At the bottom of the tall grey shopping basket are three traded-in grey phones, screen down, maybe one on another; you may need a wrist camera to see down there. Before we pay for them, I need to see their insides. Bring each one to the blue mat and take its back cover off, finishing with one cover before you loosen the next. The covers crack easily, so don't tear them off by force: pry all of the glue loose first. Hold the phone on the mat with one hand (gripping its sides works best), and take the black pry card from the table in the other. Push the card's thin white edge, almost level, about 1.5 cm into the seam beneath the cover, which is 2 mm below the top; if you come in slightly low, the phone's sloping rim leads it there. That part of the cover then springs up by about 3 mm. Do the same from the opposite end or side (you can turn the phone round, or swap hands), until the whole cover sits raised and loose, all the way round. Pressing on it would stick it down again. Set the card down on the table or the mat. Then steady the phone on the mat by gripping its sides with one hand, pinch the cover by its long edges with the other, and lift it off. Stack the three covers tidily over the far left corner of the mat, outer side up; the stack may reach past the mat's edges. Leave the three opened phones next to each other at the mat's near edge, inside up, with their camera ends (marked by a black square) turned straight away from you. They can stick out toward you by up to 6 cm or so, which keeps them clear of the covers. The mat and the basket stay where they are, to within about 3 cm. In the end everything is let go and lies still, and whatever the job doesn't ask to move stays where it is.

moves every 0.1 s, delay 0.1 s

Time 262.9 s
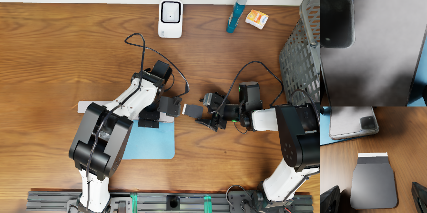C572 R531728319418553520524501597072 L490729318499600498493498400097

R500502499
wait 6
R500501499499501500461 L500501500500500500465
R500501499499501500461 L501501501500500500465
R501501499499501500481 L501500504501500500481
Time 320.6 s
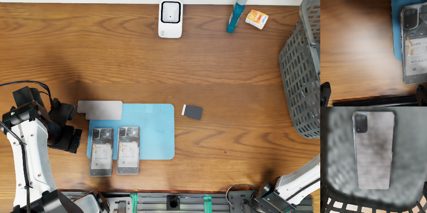C572 R636696326496600506595502532097 L427702286501600499598499483084

hold
hold
R501498500
R501497500
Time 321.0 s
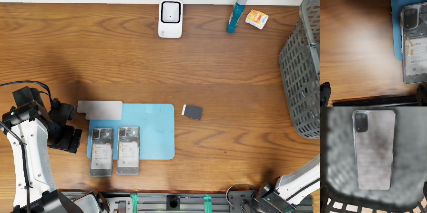C572 R636697326496600505595502532097 L427702286501600499598499483084

R501497500
R501497500
R501497500
R500497500
R500498500
R500498500
R500498500
R500498500
R500498500
R500498500
R500498500
R500498500
R500498500
R500498500
R500498500
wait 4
R500513500
R499525501
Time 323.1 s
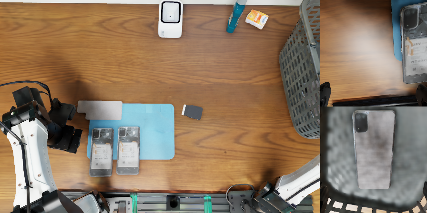C572 R636697326496600506595502532097 L427702286501600499598499483084

R496537498499501501500
R494542497498502502500
R494529497497502502500
R494525498498502502500
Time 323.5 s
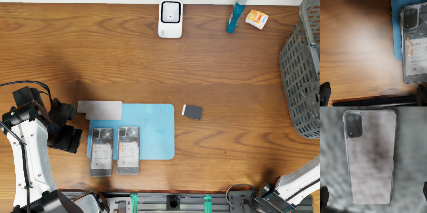C572 R636707326498600508595500531097 L427702286501600499598499483084

R496526500
R494525498497501502500
R494522498497501503500
R496523499497501502500
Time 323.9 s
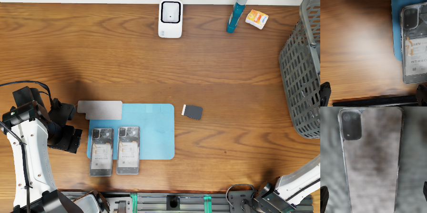C572 R636712327499600508595499530097 L427702286501600499598499483084

R496526498497501503500
R495526498496500503500
R495526497496500503500
R495524497496500504500
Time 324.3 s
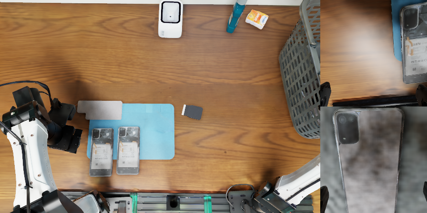C572 R636715327500600510595497530097 L427702286501600499598499483084

R494525496495500504500
R495525497495500504500
R495527497495500504500
R495527497495500504500
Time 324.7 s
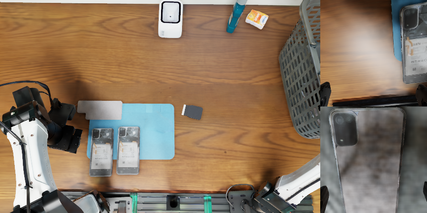C572 R636717327500599510595497530097 L427702286501600499598499483084

R494524496495500504500
R494521496496500504500
R494519496496500503500
R494518496496500503500
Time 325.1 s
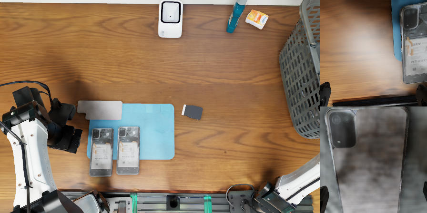C572 R636719327499600510595498530097 L427702286501600499598499483084

R495517497496500503500
R495516498496500503500
R496514498496500503500
R497509498498501502500
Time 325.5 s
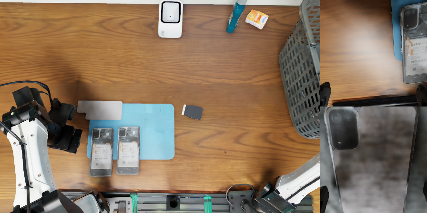C572 R635722327498600507595500530097 L427702286501600499598499483084

R499503499
R499502499
R499503499
R500503499
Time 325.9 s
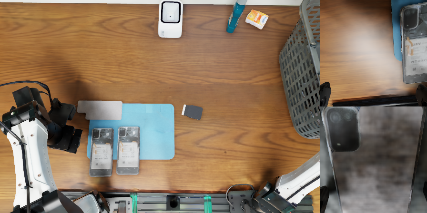C572 R635723327497600506595501530097 L427702286501600499598499483084

R500502499
R499502499
R500502499
R500502499
R500502499
R500502499
R500502499
R499501499499500500465 L508501510500497500500
R500500499499500500465 L516501521500494500500
